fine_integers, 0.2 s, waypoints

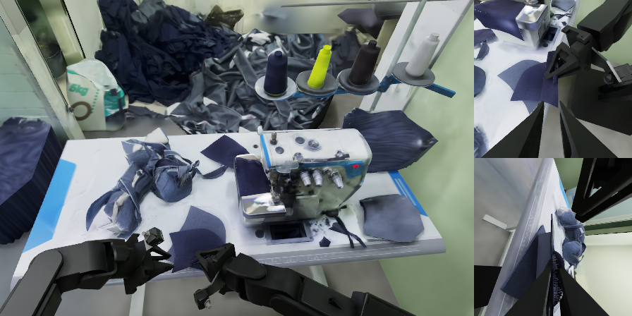R 400 206 71, 57 73 -38, 44 12 89, 8. L 376 279 115, 21 -72 -67, -96 -29 1, 23. Camera 121 178 739, 66 -11 -74, -12 -99 5
39974,20591,7125,11108,21751,16124,792,37568,27854,11462,20003,-14780,8857,2350

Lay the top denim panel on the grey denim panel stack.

39845,19713,11125,10084,21149,16768,0,37817,30475,13217,20104,-14827,8870,2462
